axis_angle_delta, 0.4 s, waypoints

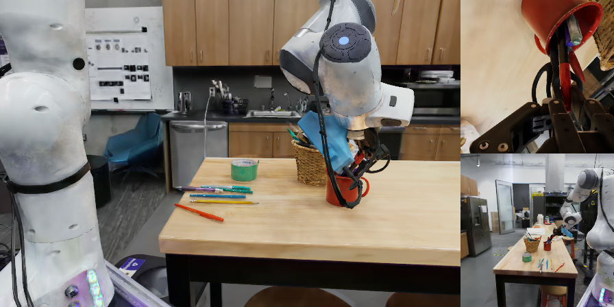R 525 -333 150, 76 6 -65, 39 76 52, 13. Camera -199 -513 337, 76 60 -27, 62 -79 -1

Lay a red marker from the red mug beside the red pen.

position: -1.4 0.0 11.6; rotation: 0.89 0.28 -0.37 0.8; gripper: 0.0
